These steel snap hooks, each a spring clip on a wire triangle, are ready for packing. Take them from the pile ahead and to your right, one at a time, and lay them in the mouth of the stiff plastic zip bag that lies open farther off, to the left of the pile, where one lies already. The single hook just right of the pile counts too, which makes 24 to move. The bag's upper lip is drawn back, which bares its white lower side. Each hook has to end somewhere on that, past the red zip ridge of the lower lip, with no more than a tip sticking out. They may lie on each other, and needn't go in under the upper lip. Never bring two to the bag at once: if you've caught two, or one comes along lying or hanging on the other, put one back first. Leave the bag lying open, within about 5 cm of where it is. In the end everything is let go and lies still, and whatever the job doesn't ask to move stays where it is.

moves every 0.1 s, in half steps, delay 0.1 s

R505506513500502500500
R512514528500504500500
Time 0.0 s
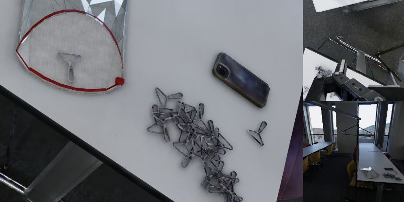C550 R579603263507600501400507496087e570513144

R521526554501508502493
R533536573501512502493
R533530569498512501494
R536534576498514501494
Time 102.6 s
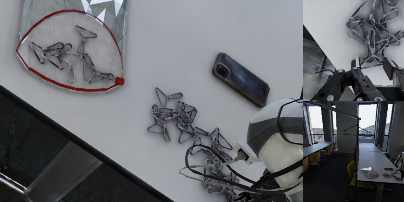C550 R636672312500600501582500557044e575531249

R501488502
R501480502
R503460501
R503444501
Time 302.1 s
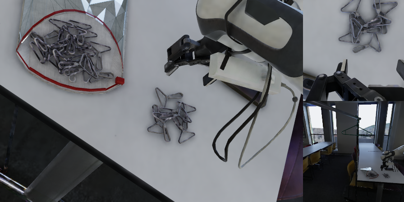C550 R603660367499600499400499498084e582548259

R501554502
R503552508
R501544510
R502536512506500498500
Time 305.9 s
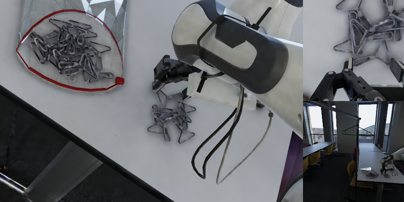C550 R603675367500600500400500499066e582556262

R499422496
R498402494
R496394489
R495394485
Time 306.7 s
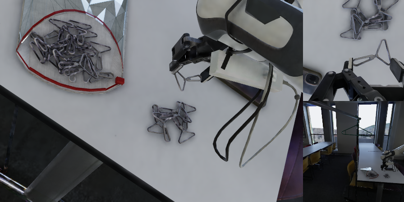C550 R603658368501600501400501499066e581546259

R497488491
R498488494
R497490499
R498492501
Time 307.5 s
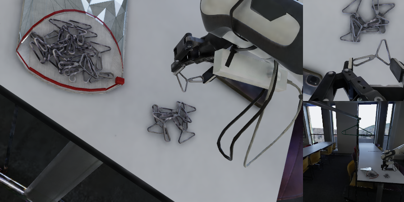C550 R603656366500600500400500499066e581545258

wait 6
R485502499501506502490
R470504498501512502490
R442504493503522501490
R419502488504528501490
R406500487506534500490
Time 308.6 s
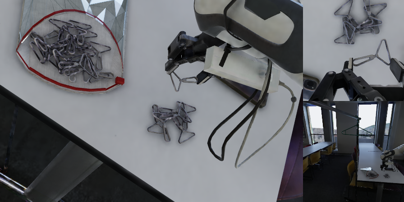C550 R598657366499600499400499506066e579544258

R404496481508538499490
R423494481508534499490
R427494481508534499490
R427496481508536499490
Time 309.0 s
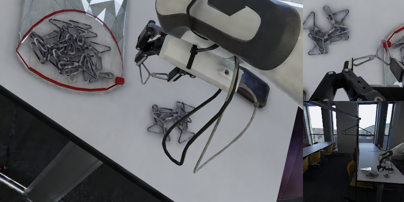C550 R583658365499600502403498523066e573541256

R435496485508532499490
R428498490508534499490
R424500495508536499490
R432500499506532500490
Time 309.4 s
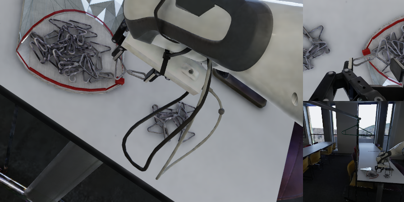C550 R571658363499600504408497540066e567538255

R431510508506528500490
R430518517506526500490
R444520520506520500490
R466542529506512500490
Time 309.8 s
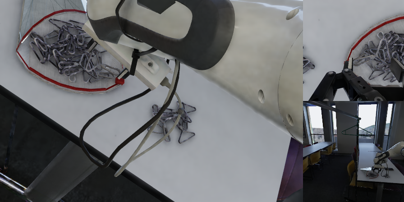C550 R559659362499600506415496553066e561538255

R487562541506506498490
R502562548506504498490
R507554555
R505540549
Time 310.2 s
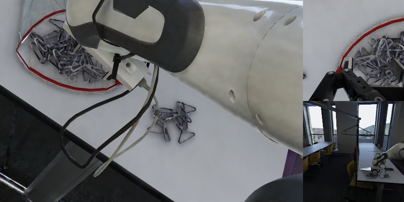C550 R555664364499600506417496556066e559541257

R500528542
R499520534
R499516528
R501512525504500501514
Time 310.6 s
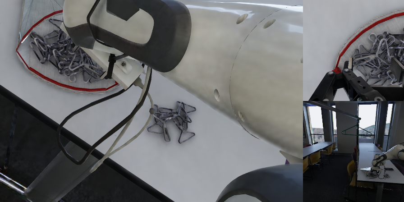C550 R556668367499600507417496556066e559545259

R500510523504500499510
R500508523504500499510
R501508521
R502496516
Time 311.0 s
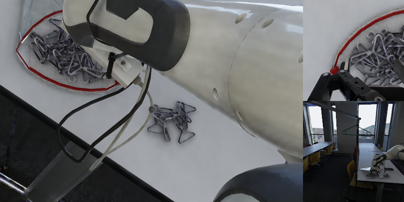C550 R556668368499600507417495556076e559545259

R500482511
R502460495
R507442478
R533440461498514501492
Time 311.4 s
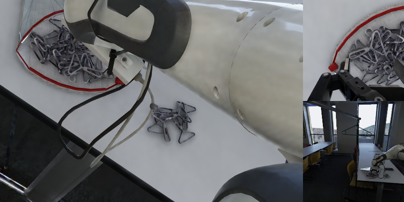C550 R556666369499600509417494556076e559545259

R556446444496526501492
R559460441494526502494
R570472441492530503492
R575482443492534503492
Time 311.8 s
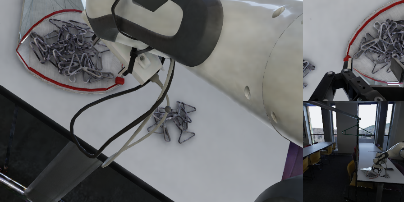C550 R563659365500600509424494565067e561539256

R566486453492532503494
R571488455492532503492
R575488460493536505492
R564490464495530504493
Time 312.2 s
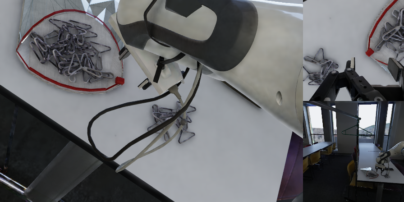C550 R573658361500600507434495575060e563536254

R570490469495532504492
R574492469492536503492
R565492473494532502494
R570492475494532502493
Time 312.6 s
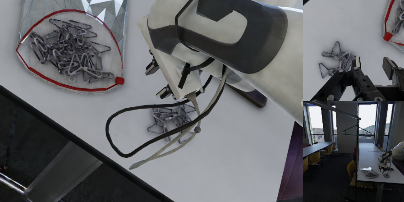C550 R587658358501600505450496587043e566535253

R568492478495532504493
R563494480495530504492
R556494484495528504491
R547494488494524502491
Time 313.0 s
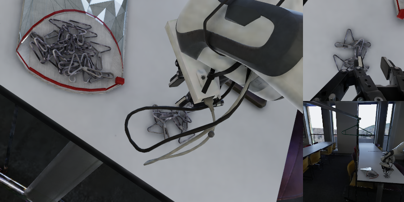C550 R598658355500600503465497594036e569535253

R535494492494518502491
R528496496496516501500
R523500498496512501500
R515502501496508501500
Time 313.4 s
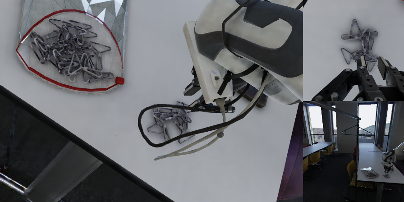C550 R604657353500600501475499597027e571535253

R515502501496508501500
R516504503498508501500
R518504504498508501500
R520506503498508501500
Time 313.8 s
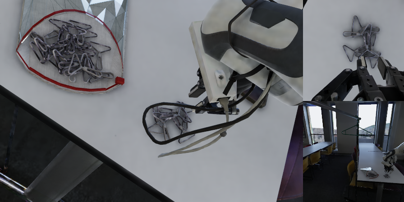C550 R606656352500600501479499598027e572535253

R516506503498506501500
R510506505
R506506504
R502506506
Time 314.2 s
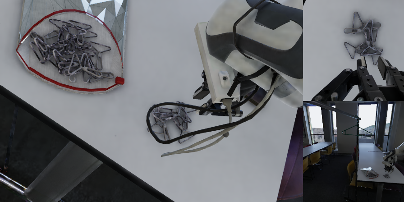C550 R608656352501600501481499598027e572535253

R502506506
R502506506
R502506506
R504504505
R503502503
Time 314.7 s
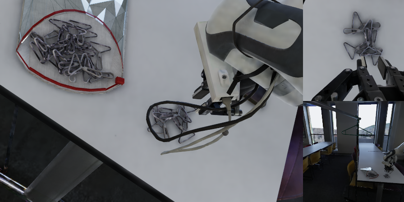C550 R608657352500600500482500598027e572536253

hold
hold
hold
hold
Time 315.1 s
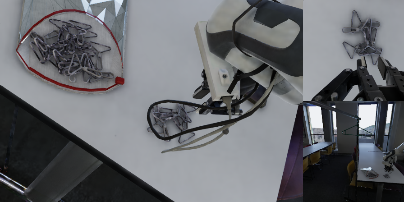C550 R608657353500600500482500598027e572537254

R492506496
R483514495
R475526494
R466538493
R466546493
R470548494
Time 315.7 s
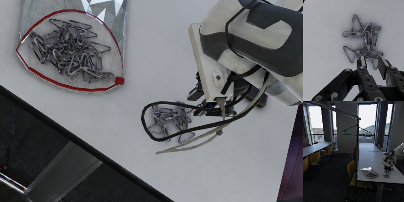C550 R607659352500600499482501598027e572537255

R480544497
R487536498
R491530499
R492524501
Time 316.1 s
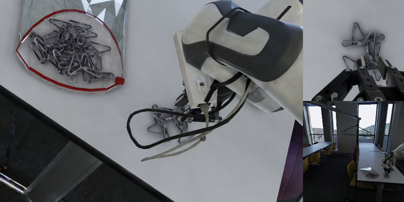C550 R603666352500600498482502598027e571540257

R492520501
R492520501
R492520503
R494518502
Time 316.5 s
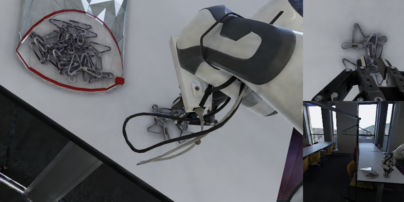C550 R603669351500600498482502598027e571542257

R494514502
R495510504
R493508505
R493506505
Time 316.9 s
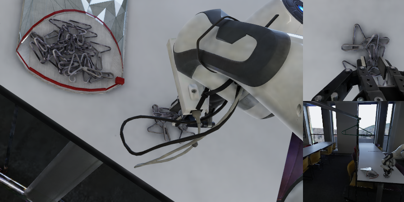C550 R603671351500600498482502598027e571543258

R493504505
R493504505
R495504504
R494504502
R497504497
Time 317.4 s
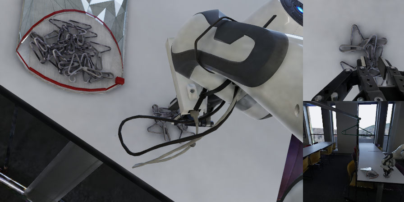C550 R603671352500600499482501598027e571543258

R499502496
hold
R501498496
R501498496
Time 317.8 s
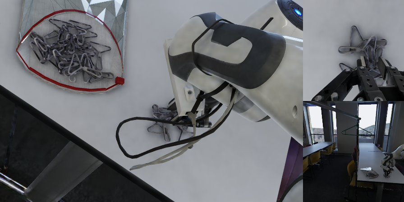C550 R602672352500600500482500598027e571543258

R501498496
R501498496
R501498496
R501498496
R499498496498500501473
R499498496498500501473
R497498497498500501476
R497498497498500501487
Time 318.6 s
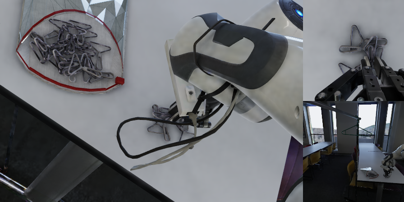C550 R603672352500600500482500598012e571542258

R497498499498500501491
R497498499498500501491
R497498499498500501491
hold
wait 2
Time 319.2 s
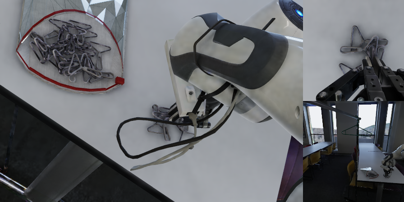C550 R602672352500600500482500598009e571542258

hold
R501490502
R501482502
R501466504
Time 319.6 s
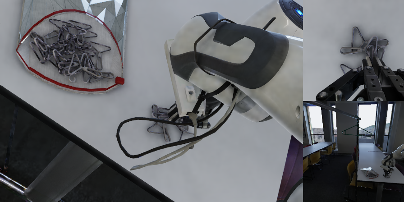C550 R602672351500600499482501598009e571542257

R502450506
R502432516
R501420527
R499422551
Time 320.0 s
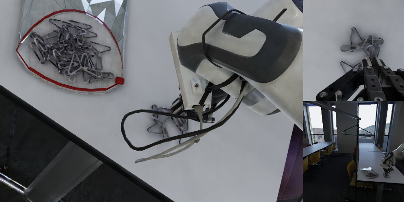C550 R601666352498600499482500598009e571540256

R498428573
R503450569500498494491
R506474557502498493491
R510496545501498491491
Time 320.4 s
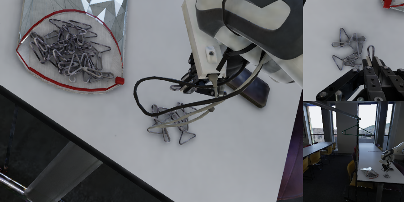C550 R599654359496600500483499599009e571538255

R512508538499498492491
R513510536499498492491
R512506538499498492491
R513502536499498492491
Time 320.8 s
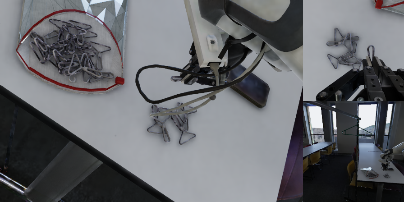C550 R598652362496600500483499598009e571540256

R513504531499498492491
R516506526501498491491
R516508522501498491491
R517510517501498491491
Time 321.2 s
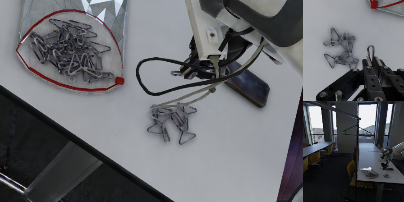C550 R598651364496600500483500598009e571542257

R517510517499498492491
R517510517499498492491
R514510516500498494491
R508508512
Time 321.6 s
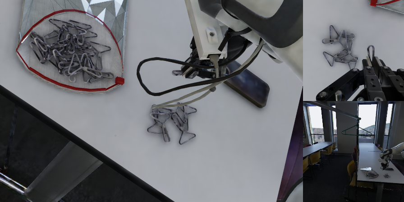C550 R598652365498600500482500598009e571542258

R505504507
hold
R497496499
R497496497
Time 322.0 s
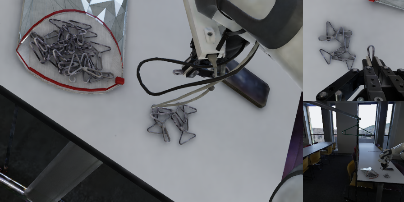C550 R600653367500600500481500598009e571545259

R499496496
R499498496
R501498496
R499498496
R499498496
R499498496
R499498496
R483498495503510501491
R470500494503518501491
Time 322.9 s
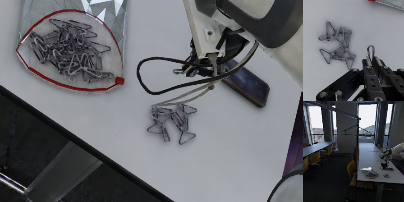C550 R600653367500600500481500598009e571545259

R445502494504528501491
R425502493507538502491
R413502493509544501491
R408502493510548503491
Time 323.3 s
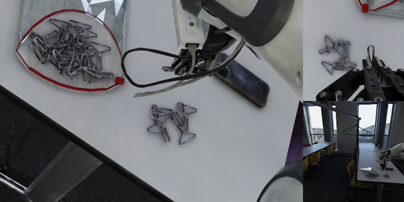C550 R593654367501600500496500600009e567544259

R408502493510550505491
R413502495510550505491
R416502498511550507491
R417502500511552507491
